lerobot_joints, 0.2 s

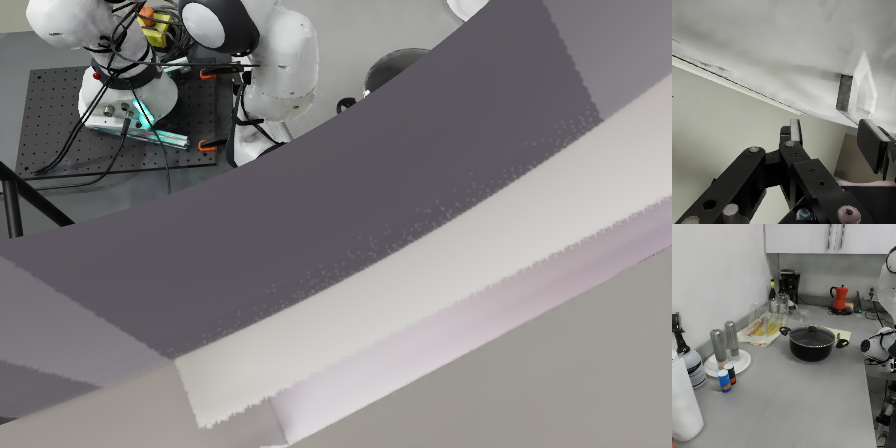R joints -22 59 -15 -123 -75 133 -95, 166 -382 -80, -61 -62 -50, -29 -41 87, 45. Camera 366 -777 1100, 4 38 -92, 100 -9 0
{"j1.pos": -22.3, "j2.pos": 59.2, "j3.pos": -15.3, "j4.pos": -123.4, "j5.pos": -75.5, "j6.pos": 132.5, "j7.pos": -95.2, "grip.pos": 52}

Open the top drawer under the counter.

{"j1.pos": -21.9, "j2.pos": 59.2, "j3.pos": -15.5, "j4.pos": -123.3, "j5.pos": -75.8, "j6.pos": 131.8, "j7.pos": -94.9, "grip.pos": 52}
